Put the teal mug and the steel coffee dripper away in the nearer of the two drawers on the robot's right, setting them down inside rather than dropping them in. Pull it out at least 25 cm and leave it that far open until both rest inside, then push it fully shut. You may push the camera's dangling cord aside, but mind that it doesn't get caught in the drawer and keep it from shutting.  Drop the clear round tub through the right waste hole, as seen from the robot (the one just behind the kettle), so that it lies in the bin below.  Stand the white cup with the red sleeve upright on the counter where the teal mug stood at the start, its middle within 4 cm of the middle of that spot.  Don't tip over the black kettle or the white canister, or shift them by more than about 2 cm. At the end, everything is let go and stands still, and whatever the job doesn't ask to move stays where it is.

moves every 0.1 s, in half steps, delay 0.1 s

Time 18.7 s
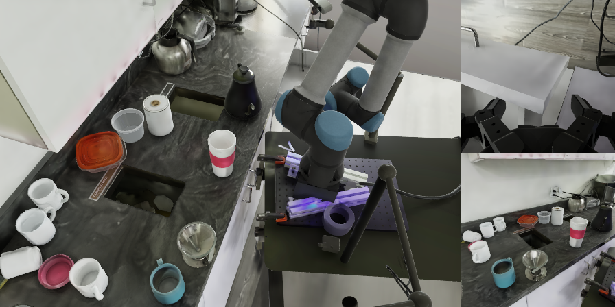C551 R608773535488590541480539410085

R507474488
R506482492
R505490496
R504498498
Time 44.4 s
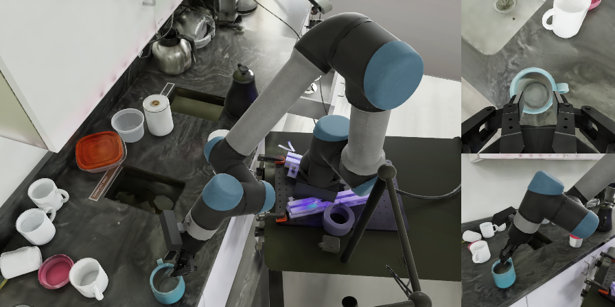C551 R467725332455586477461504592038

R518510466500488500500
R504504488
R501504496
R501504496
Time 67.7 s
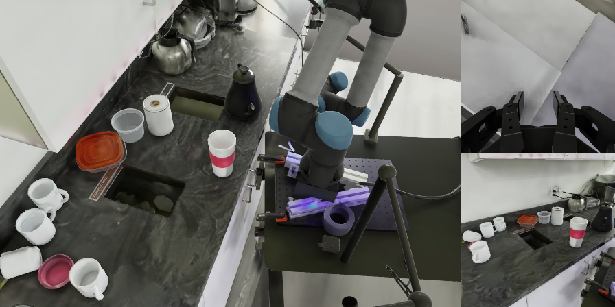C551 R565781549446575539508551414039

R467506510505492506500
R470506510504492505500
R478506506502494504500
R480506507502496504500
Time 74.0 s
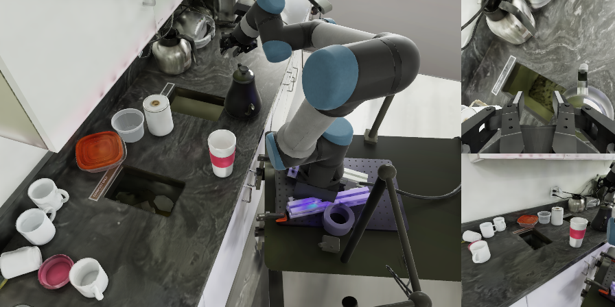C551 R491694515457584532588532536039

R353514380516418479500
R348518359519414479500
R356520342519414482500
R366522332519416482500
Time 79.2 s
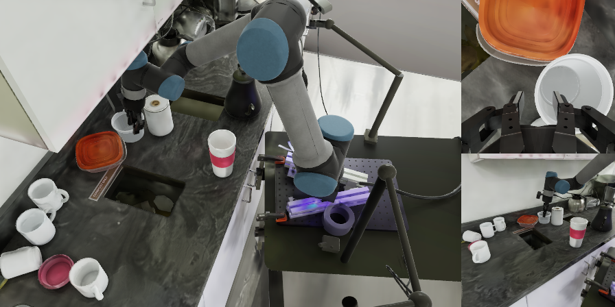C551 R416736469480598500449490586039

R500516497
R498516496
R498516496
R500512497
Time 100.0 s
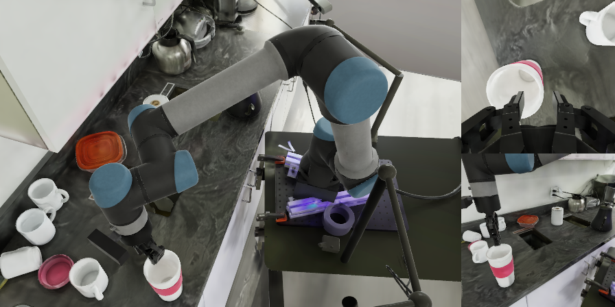C551 R451709340507600496418508557046

R496462505499500502540
R495462506500500500532
R495462506502500501519
R495462506500502503506
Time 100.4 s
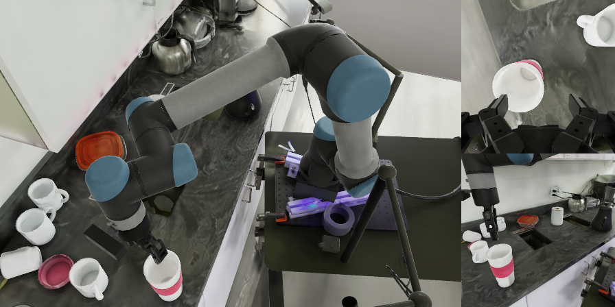C551 R451704340507600496418508557085

R495472506
R496482505
R496490505
R498492506
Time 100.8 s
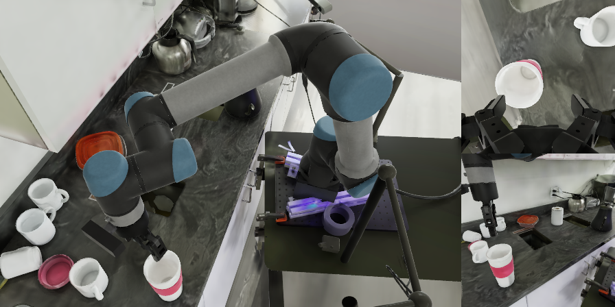C551 R451701340506600496418507557085

R498492506
R498494503
R498498503
hold
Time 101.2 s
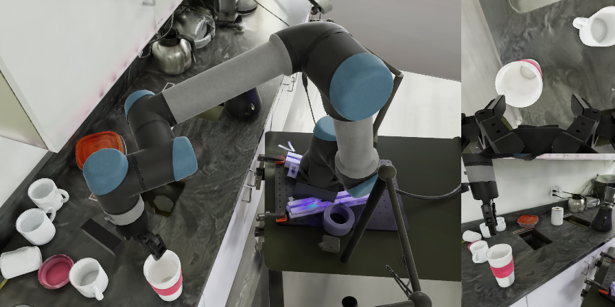C551 R451701340505600496418507557085

hold
hold
hold
hold
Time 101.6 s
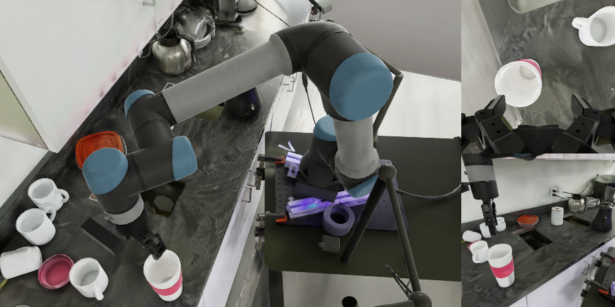C551 R451701340505600496418507557085

hold
hold
hold
hold
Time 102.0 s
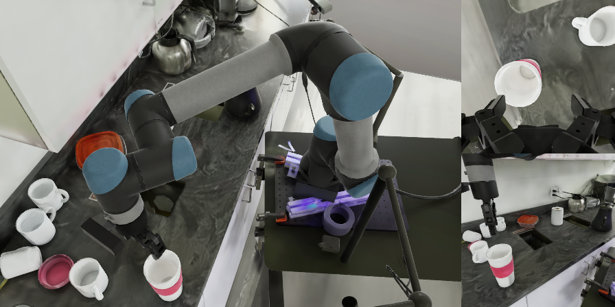C551 R451701340505600496418507557085

hold
hold
hold
hold
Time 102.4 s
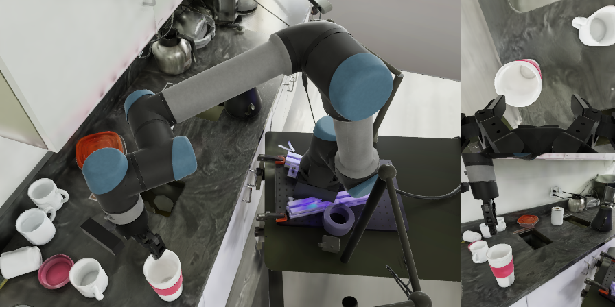C551 R451701340505600496418507557085

done
